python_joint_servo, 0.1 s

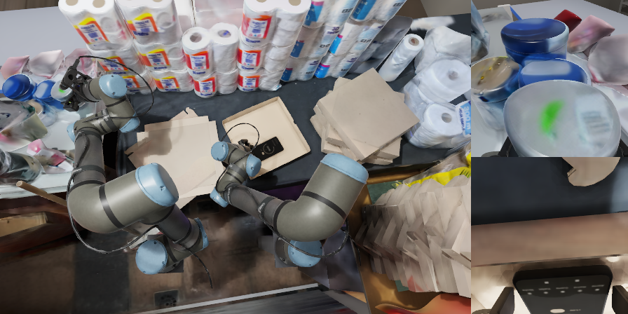R joints -37 -106 -125 -62 62 -50, 429 -142 17, 19 -53 -83, 94 33 0, 88. L joints -65 -108 -102 -15 131 -32, 607 600 308, 24 83 -51, 96 -28 -1, 78. Camera 67 0 1205, 29 -4 -96, -4 -100 3
right.servo_j([-0.643, -1.842, -2.183, -1.074, 1.076, -0.881])
right.gripper.move(0.088)
left.servo_j([-1.140, -1.877, -1.777, -0.267, 2.280, -0.560])
left.gripper.move(0.078)

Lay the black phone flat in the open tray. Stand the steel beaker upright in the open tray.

right.servo_j([-0.639, -1.810, -2.170, -1.120, 1.077, -0.876])
left.gripper.move(0.038)
